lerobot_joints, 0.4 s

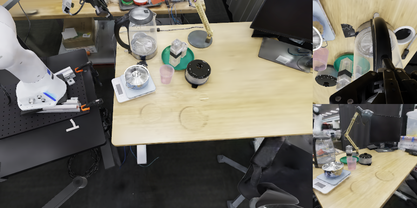R joints 4 -35 25 -170 -4 161 39, 379 138 241, 45 -7 -89, 15 99 0, 0. Camera 332 -597 760, 15 42 -89, 94 -34 0
{"j1.pos": 3.9, "j2.pos": -35.2, "j3.pos": 24.7, "j4.pos": -170.1, "j5.pos": -4.2, "j6.pos": 160.7, "j7.pos": 39.2, "grip.pos": 0}

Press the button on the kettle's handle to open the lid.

{"j1.pos": -1.1, "j2.pos": -29.2, "j3.pos": 28.1, "j4.pos": -168.1, "j5.pos": -6.3, "j6.pos": 164.5, "j7.pos": 40.4, "grip.pos": 0}
